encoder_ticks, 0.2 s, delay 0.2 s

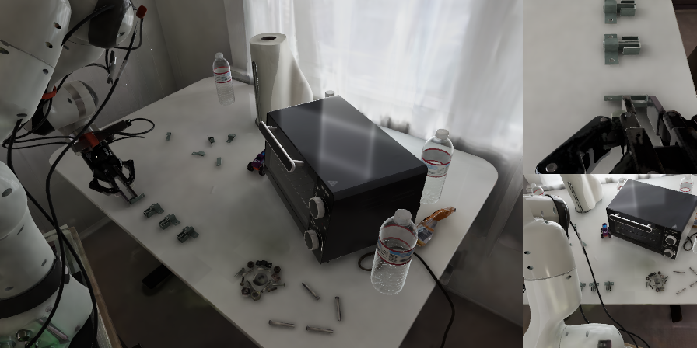R joints 24 48 47 -123 -57 95 7, 205 301 18, 22 -70 -68, -95 -30 0, 21. Camera 190 -541 647, 35 70 -62, 86 -51 -9
2318,2597,2579,645,1398,3133,2129,21

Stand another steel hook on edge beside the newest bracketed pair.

2318,2600,2579,649,1398,3130,2130,6
